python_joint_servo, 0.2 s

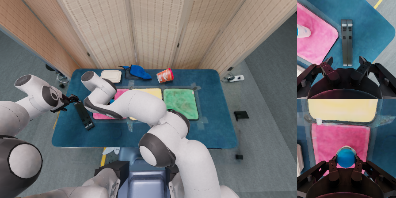R joints 24 54 33 -71 -30 117 99, 520 290 106, 0 -1 -100, -100 -10 0, 48. L joints 5 10 27 -129 -7 138 133, 455 533 155, 0 0 -100, -63 78 0, 85. Camera 210 -29 875, 41 3 -91, 4 -100 -1
right.servo_j([0.420, 0.945, 0.582, -1.241, -0.526, 2.035, 1.730])
right.gripper.move(0.048)
left.servo_j([0.087, 0.179, 0.471, -2.254, -0.122, 2.407, 2.319])
left.gripper.move(0.085)

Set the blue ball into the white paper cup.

right.gripper.move(0.085)
